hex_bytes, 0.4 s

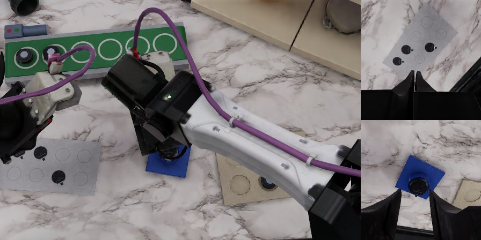R -18 780 257, -10 94 32, 96 0 29, 43. L -234 721 234, 35 91 23, 56 -1 -83, 0. Camera 853, 1 94 35, 100 -1 0

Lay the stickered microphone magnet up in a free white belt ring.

7F77F98248098098047CD800800800800800800FFF
